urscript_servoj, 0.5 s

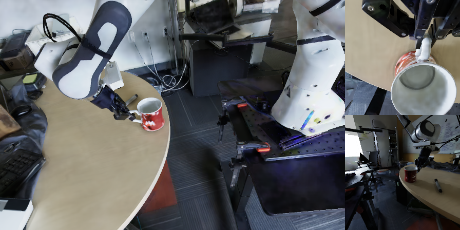R joints 6 49 -14 -87 1 106 -22, 569 -89 64, -48 -12 -87, 25 -97 0, 14. Camera 402 467 572, 2 -72 -69, -99 8 -11
servoj([0.1077, 0.8513, -0.2431, -1.5174, 0.0089, 1.8488, -0.3824])
rq_move(216)

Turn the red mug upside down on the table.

servoj([0.0440, 0.5515, -0.2082, -1.8358, 0.0748, 2.1166, -0.6130])
rq_move(255)
